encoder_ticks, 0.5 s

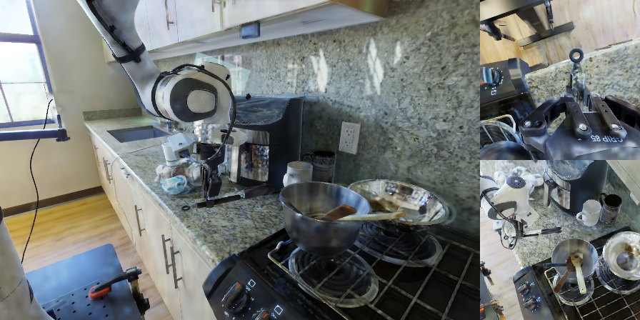R joints 9 1 2 -146 2 142 25, 422 89 106, -9 3 -100, 30 95 0, 24. Camera 134 -414 420, 59 74 -33, 78 -62 -1
2145,2056,2069,386,2074,3668,2329,24

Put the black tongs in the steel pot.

2144,2063,2071,393,2075,3673,2329,0
